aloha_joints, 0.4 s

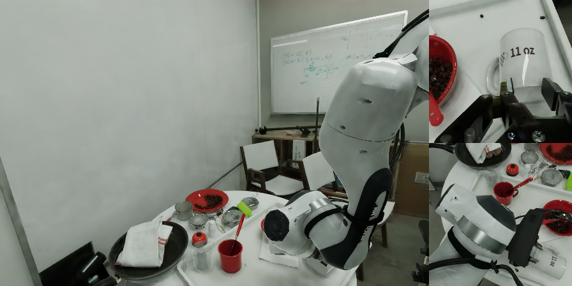R joints 30 55 -24 -116 -35 141 -18, 467 -104 95, -18 -70 -69, -90 40 -17, 36. Camera 396 561 647, 55 -80 -24, -83 -55 -6
[0.516, 0.968, -0.423, -2.029, -0.604, 2.454, -0.314, 0.43]

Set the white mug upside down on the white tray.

[0.513, 0.961, -0.417, -2.048, -0.598, 2.463, -0.346, 0.44]
